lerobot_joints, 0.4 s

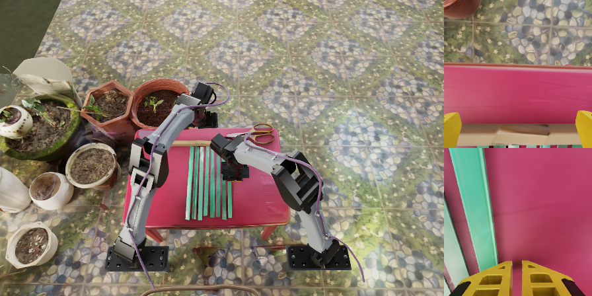R joints 44 126 91 -57 0 44, 291 -34 13, -3 -2 -100, -1 -100 3, 3. L joints -24 139 125 -58 -6 -26, 503 100 80, 32 -3 -95, 3 -100 5, 85. Camera -92 9 995, 47 1 -88, -1 -100 -1
{"right_j1.pos": 43.6, "right_j2.pos": 126.3, "right_j3.pos": 90.6, "right_j4.pos": -56.6, "right_j5.pos": 0.2, "right_j6.pos": 44.1, "right_grip.pos": 3, "left_j1.pos": -24.3, "left_j2.pos": 138.8, "left_j3.pos": 125.4, "left_j4.pos": -58.5, "left_j5.pos": -6.0, "left_j6.pos": -25.8, "left_grip.pos": 92}

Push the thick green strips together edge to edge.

{"right_j1.pos": 43.4, "right_j2.pos": 127.0, "right_j3.pos": 91.2, "right_j4.pos": -56.7, "right_j5.pos": -0.1, "right_j6.pos": 43.9, "right_grip.pos": 3, "left_j1.pos": -24.1, "left_j2.pos": 143.5, "left_j3.pos": 126.9, "left_j4.pos": -60.9, "left_j5.pos": -5.1, "left_j6.pos": -24.7, "left_grip.pos": 92}
